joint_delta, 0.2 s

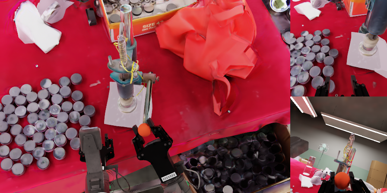R joints 18 18 -82 -85 -19 -16 -59, 348 114 229, 72 52 46, 38 -85 36, 30. L joints 35 13 15 -125 -18 26 35, 357 243 78, 83 18 -53, 21 -98 0, 45. Camera 40 87 1072, 42 3 -91, 8 -100 0

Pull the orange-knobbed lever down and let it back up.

R498503500489515515513470 L500500500500500500500501
